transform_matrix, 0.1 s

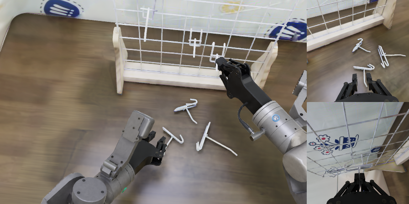R 553 -60 228, 78 61 -13, -17 1 -99, 3. L 426 57 85, 72 -42 -54, -45 -89 10, 20. Camera 131 36 905, 42 4 -90, 10 -100 0
right matrix: 0.603 -0.167 0.780 0.553 -0.791 0.007 0.612 -0.060 -0.108 -0.986 -0.128 0.228; gripper: 0.003
left matrix: 0.526 -0.446 0.724 0.426 -0.169 -0.889 -0.425 0.057 0.834 0.101 -0.543 0.085; gripper: 0.020

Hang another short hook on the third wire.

right matrix: 0.603 -0.165 0.780 0.553 -0.790 0.005 0.612 -0.060 -0.105 -0.986 -0.127 0.228; gripper: 0.000
left matrix: 0.487 -0.485 0.727 0.414 -0.268 -0.875 -0.404 0.047 0.831 0.002 -0.556 0.067; gripper: 0.022
